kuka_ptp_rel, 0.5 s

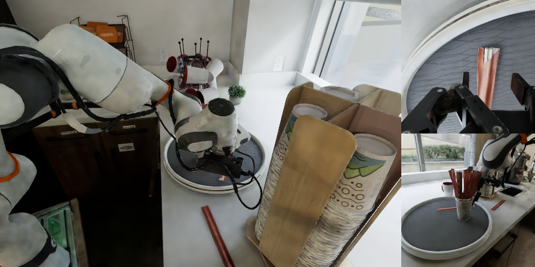R joints -31 17 24 -120 13 149 -60, 632 -53 57, 26 20 -95, -63 77 -1, 52. Camera 251 -504 633, 43 70 -57, 85 -53 0

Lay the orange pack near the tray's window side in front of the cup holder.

PTP_REL {A1 0.24, A2 0.36, A3 -0.20, A4 0.62, A5 0.37, A6 -0.63, A7 -0.95}
GRIP(52.3)
